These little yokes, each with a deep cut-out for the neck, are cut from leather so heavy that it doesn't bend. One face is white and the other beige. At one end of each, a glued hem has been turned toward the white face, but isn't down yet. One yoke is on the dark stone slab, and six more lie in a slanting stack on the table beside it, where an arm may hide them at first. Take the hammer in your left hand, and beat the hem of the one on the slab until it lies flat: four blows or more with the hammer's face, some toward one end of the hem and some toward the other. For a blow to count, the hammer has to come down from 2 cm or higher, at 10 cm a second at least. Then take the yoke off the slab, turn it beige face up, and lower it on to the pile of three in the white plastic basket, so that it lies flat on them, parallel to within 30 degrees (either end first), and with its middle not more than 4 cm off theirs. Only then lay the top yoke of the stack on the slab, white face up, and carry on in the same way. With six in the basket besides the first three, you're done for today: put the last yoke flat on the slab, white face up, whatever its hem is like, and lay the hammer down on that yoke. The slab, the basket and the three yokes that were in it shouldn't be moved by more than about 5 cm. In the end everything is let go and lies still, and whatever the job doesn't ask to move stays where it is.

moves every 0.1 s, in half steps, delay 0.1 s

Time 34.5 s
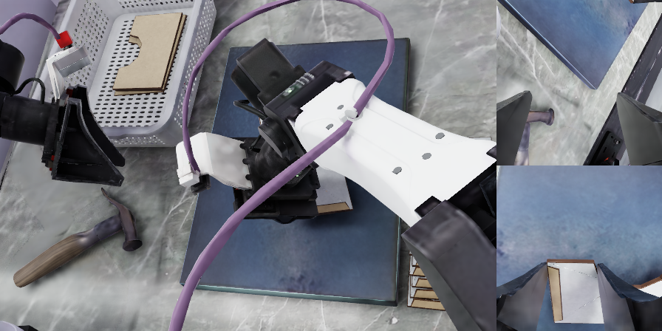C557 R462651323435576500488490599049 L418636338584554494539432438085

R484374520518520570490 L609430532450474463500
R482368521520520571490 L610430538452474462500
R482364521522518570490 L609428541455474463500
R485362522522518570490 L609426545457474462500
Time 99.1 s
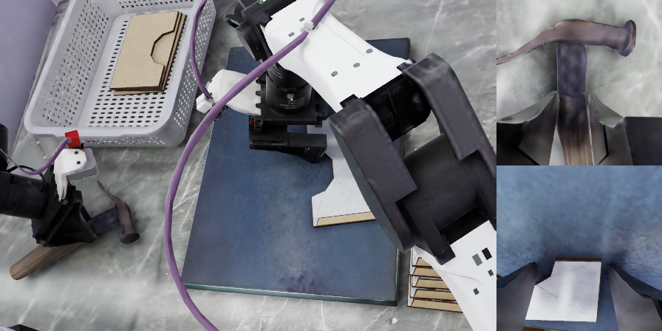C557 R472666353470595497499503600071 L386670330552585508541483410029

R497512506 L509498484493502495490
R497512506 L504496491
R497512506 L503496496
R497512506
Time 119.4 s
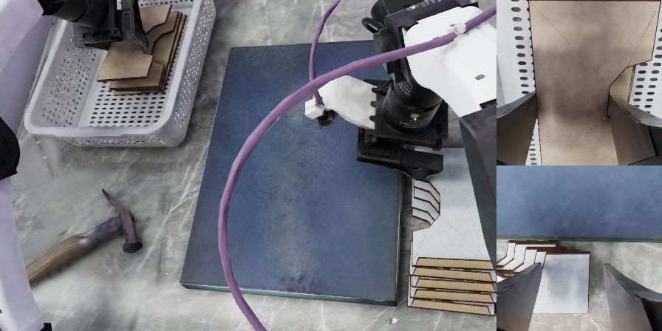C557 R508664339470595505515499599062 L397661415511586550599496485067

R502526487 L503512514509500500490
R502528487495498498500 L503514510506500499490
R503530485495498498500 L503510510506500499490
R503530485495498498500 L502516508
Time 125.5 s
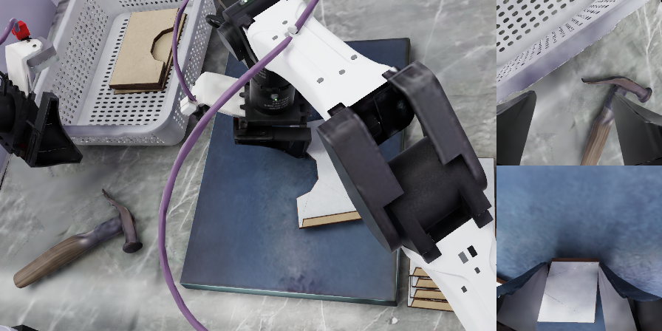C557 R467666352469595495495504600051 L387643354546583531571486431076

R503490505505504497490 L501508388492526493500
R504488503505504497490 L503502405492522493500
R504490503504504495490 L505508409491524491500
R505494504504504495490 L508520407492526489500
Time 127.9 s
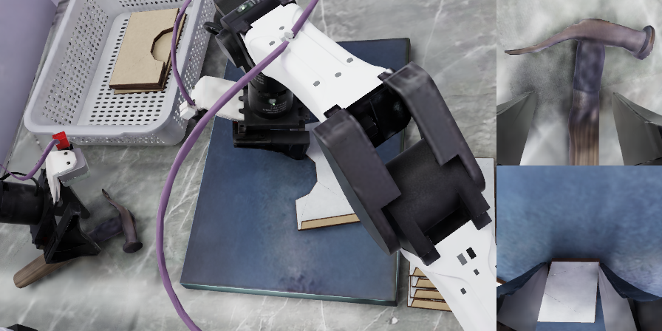C557 R466666352470595497496502600051 L386670330556582515547483413075

R505494502 L514496476489500492500
R505494502 L513496474489500492500
R505494502 L512496475489500492500
R504494503 L513496477489500492500
R503496501 L509496479490500494500
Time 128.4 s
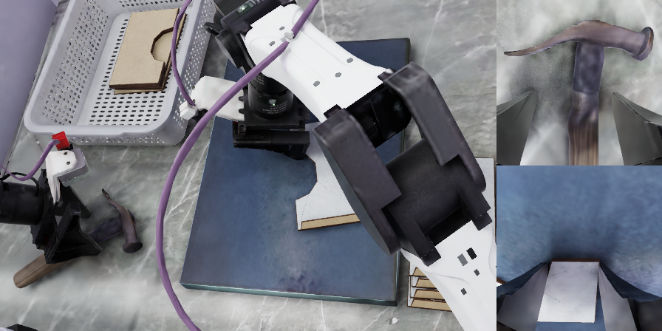C557 R466666352470595498496501600051 L386670330557581514547482413075

R502496499 L508496482491500496500
R500496500 L504498486492500498500
R500496500 L502498492
R500496500 L500500496
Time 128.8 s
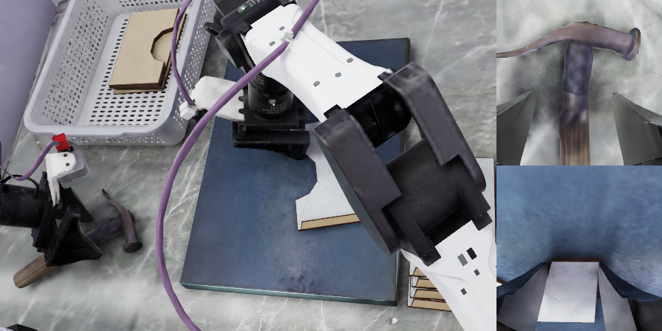C557 R466666352470595498496501600051 L387669328559580512546479414075

R500496500
R500496500
R500496500
R500496500
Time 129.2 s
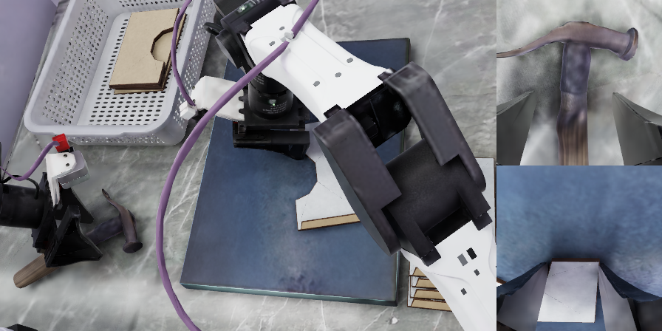C557 R466666352470595498496501600051 L388669328559580511546479414075

R500496500
R499496498
R496494497
R496496497
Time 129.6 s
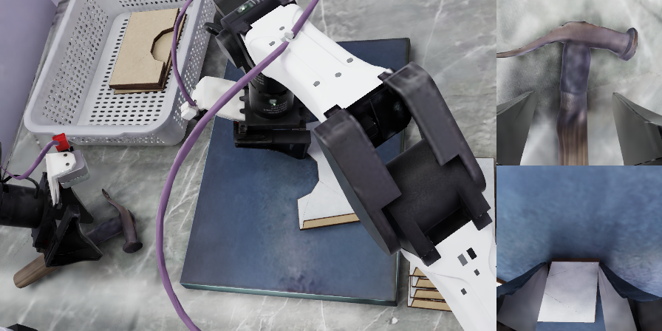C557 R467666353472596498497501600051 L388669328559580511546478414075

R496496497499498503522 L499506498501500502460
R497494499499498503522 L501512497501500502460
R497496499499498503521 L500514500504500503460
R494496501 L498514508506502503462
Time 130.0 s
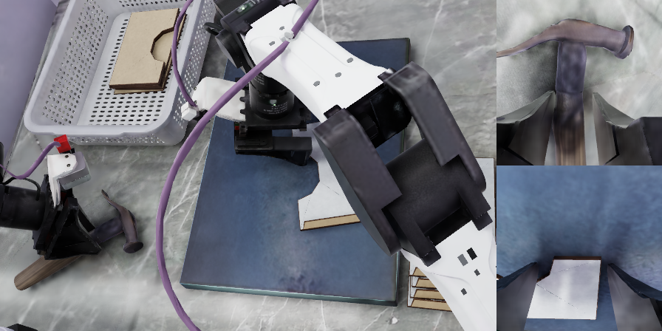C557 R467666352472596497497502600071 L388670326560580509546474415033

R493496504 L495510512509502504467
R493498504 L496508514509502504471
R493498504 L496508514509502504471
R495500503 L496508514509502504471
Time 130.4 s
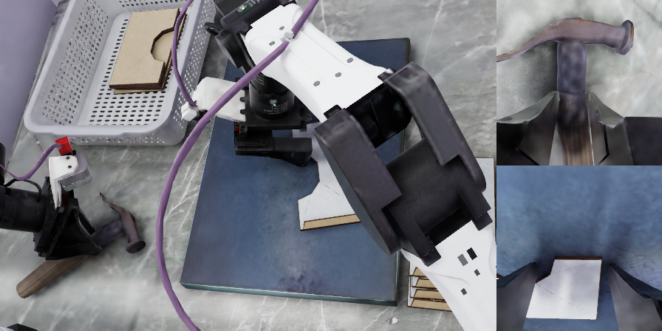C557 R467666352472596497497502600071 L388670326560580508547474415030

R495500503 L496488514514504504490
R496500505 L495468512516504505490
R496500505 L501440511524506507490
R496500505 L507412512535510510490
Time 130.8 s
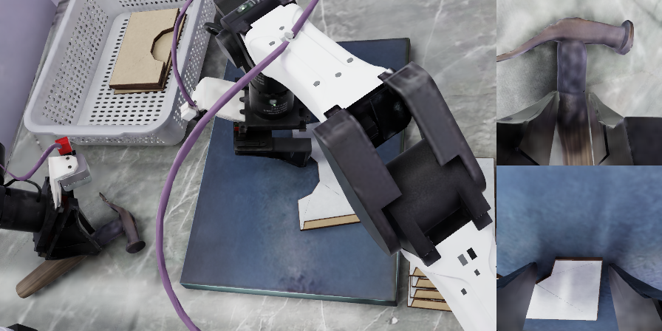C557 R467666352471596497496502600071 L388669325558581509547476415030

R497500504 L513408511536510508490
R498500505 L537416505541512508490
R498500505 L556426499542514507490
R497500504 L559438500541512505490
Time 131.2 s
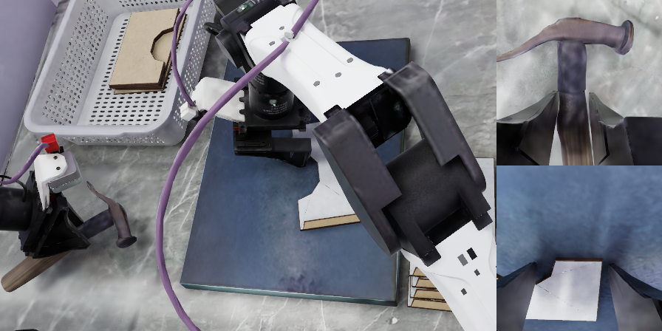C557 R467666352471596497496502600071 L391658324555582519543492410030

R497500504 L567448498543510504490
L571456505544506506490
L580460509547506506490
L584454516550502505490
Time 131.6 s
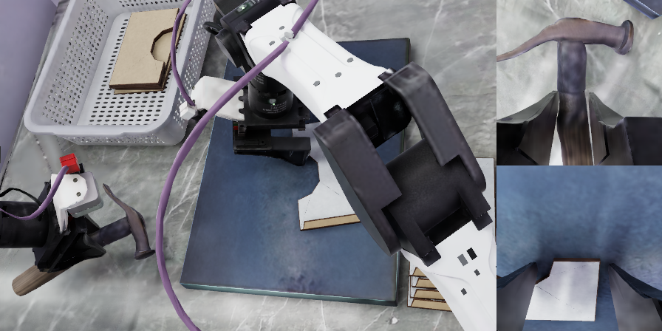C557 R467666352470595498496501600071 L403655317553581524532506406030

L582448526554498503490
L582444533556494499490
L586438537557492496490
L591432542561490494490
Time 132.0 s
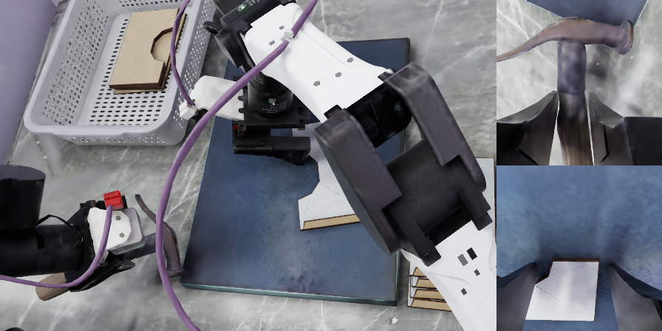C557 R467666353470595498496501600071 L415654312550581530522522405030

L595428544562490489490
L601424552563490486490
L604420557564490483490
L608416560562490480490
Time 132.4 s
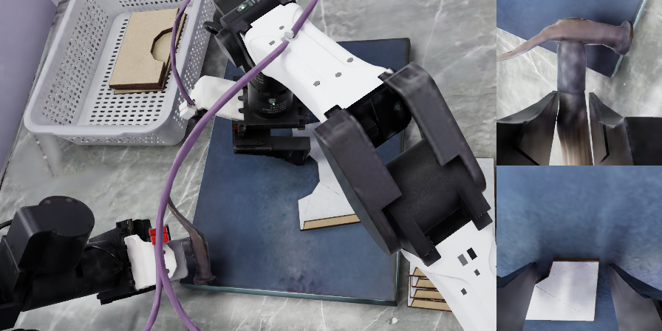C557 R467666353470595498496501600071 L426654310546579541512540409030

L617404564562492475490
L597400561552492470490
L609388562554494466490
L590388553545494462490
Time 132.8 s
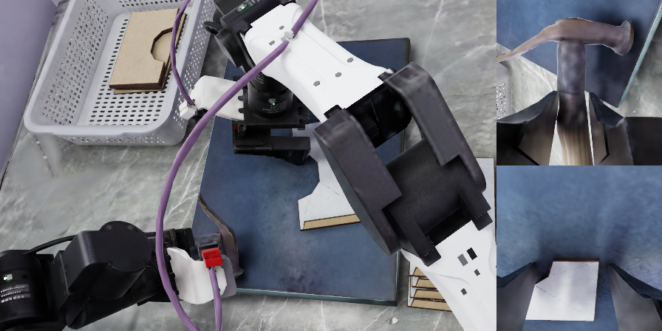C557 R467666353470595498496501600071 L434654313543574551507554416030

L605388550547498465490
L587394543540498465490
L603390547546500468490
L588394541539500467490
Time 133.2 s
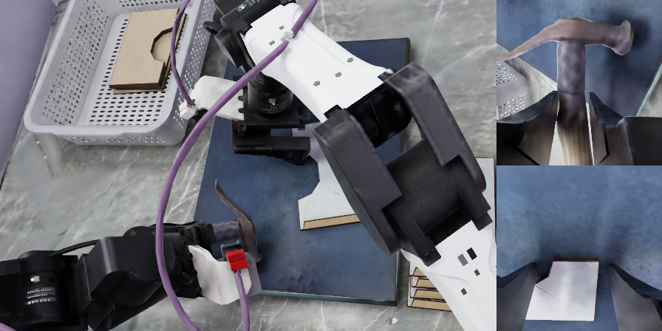C557 R467666353470595498496501600071 L442652315544569557505562422030

L605388543545502469490
L589390538539500467490
L603386539544502467490
L612386539549504469490
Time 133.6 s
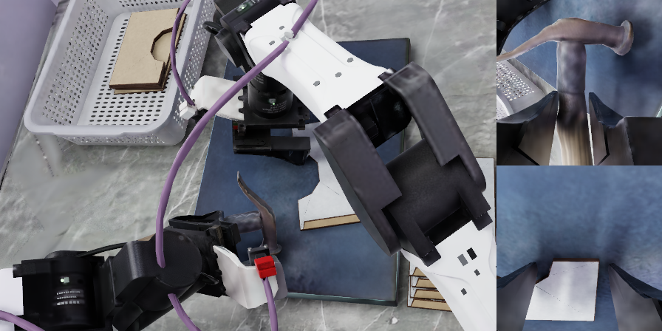C557 R467666353470595498496501600071 L449651316545565561500569428030

L600390537544502467490
L603388535544502467490
L596384534543500465490
L585384531538498466490
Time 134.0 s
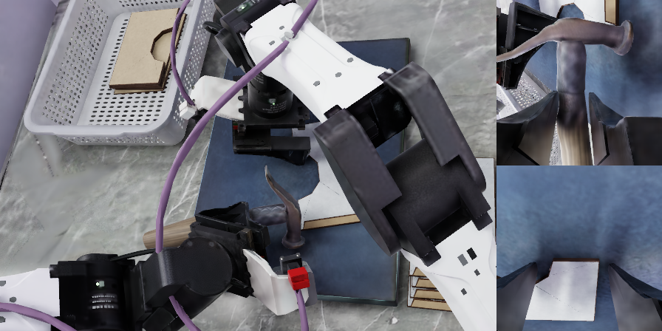C557 R467666353470595498496501600071 L458650318547559566494577436030

L582388528535498465490
L573394526534498466490
L573400526534498466490
L572406524531498465490
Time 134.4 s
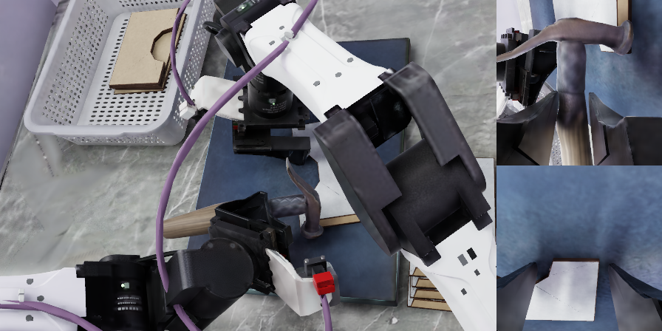C557 R467666353470595498496501600071 L464649320549554569491582443030

L566404521528496464490
L564400522526496463490
L563398520526496463490
L563400520525496462490
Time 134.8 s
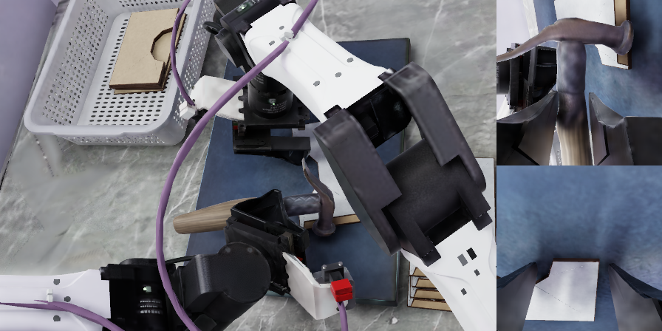C557 R467666352470595498496501600071 L468650320550551570488584447030

L561404519526496463490
L555404518523494463490
L548402517521494463490
L541402516519492464490
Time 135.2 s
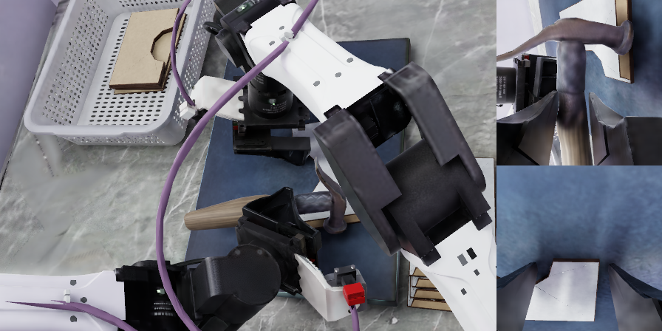C557 R467666352470595498496501600071 L471650320552549570488586450030

L536402517518492465490
L536402517517492464490
L536404517517492464490
L535410515515492465490
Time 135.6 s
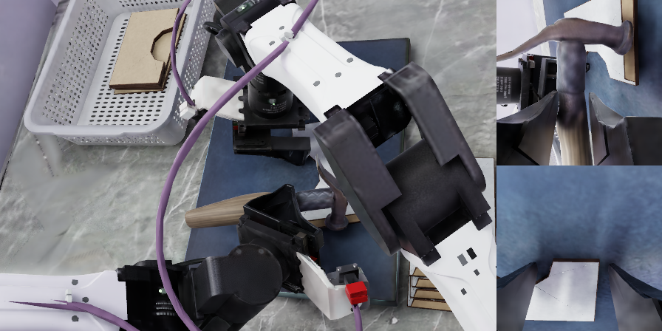C557 R467666352470595498496501600071 L472647321552545572490587452030

L526428511511494469490
L516450505508498477490
L510468501503500485490
L506478499500500488490
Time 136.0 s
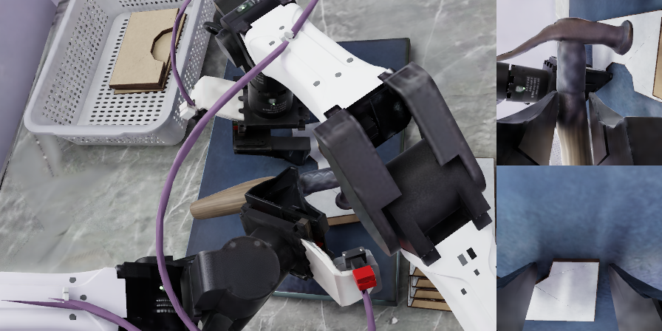C557 R467666352470595498496501600071 L475640323554537576500590457030

L504486498501502493490
L502494499
hold
L499506498
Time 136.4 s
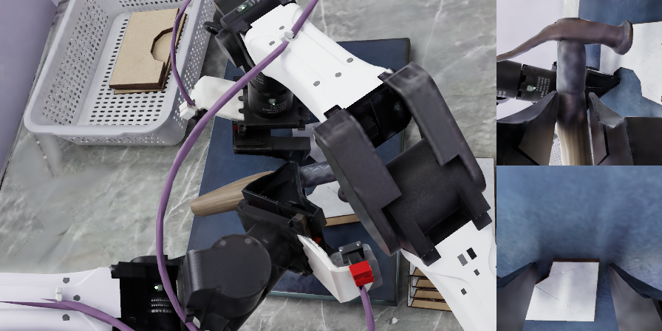C557 R467666352470595498496501600071 L476637323555533576504590457030

L499510498
L499510498
L499510498
L499510498
L499510498
L497510499
L497508499
L497508499
